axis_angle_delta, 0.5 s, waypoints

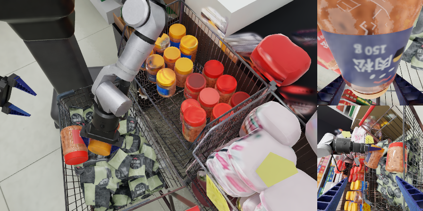R 296 -32 307, 45 83 -32, 32 -49 -81, 103. L 431 189 177, 22 -28 -93, 29 93 -21, 86. Camera 781 389 1142, -47 3 -88, 8 100 -1

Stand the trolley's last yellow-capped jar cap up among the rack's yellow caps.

right position: 0.1 2.3 -2.3; rotation: 0.43 0.84 -0.34 15.4; gripper: 10.3
left position: 0.0 -6.7 8.0; rotation: -0.67 -0.55 -0.50 11.2; gripper: 4.5
